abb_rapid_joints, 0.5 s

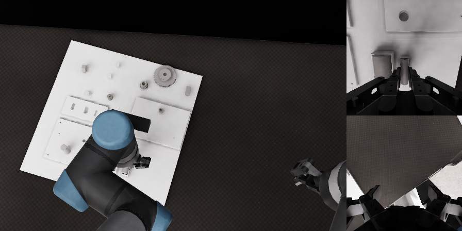R joints -203 -116 116 -89 -91 17, 328 -247 310, -1 -1 -100, -64 -77 1, 85. L joints -211 -79 129 -138 -91 -17, 427 143 42, -4 1 -100, -24 -97 0, 14. Camera 239 20 1111, 28 1 -96, 4 -100 0
T_ROB_R: MoveAbsJ [-203.0,-116.4,116.3,-89.4,-90.8,16.6], vmax, fine, tool0;
T_ROB_R: g_MoveTo 84.9;
T_ROB_L: MoveAbsJ [-211.2,-79.3,129.4,-137.9,-90.8,-17.3], vmax, fine, tool0;
T_ROB_L: g_MoveTo 13.6;

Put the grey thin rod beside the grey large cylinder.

T_ROB_L: MoveAbsJ [-211.9,-80.0,131.5,-141.5,-89.9,-18.0], vmax, fine, tool0;
T_ROB_L: g_MoveTo 0.0;
